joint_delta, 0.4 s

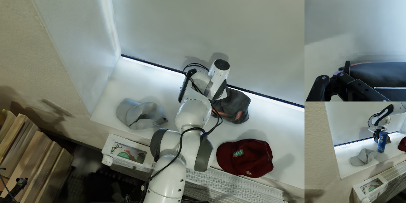R joints -16 62 -13 -63 13 123 89, 699 -316 31, 0 0 -100, 87 -49 0, 88. Camera 49 4 1311, 45 -1 -89, 0 -100 1

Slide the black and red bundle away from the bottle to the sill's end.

R424534493548509490452499
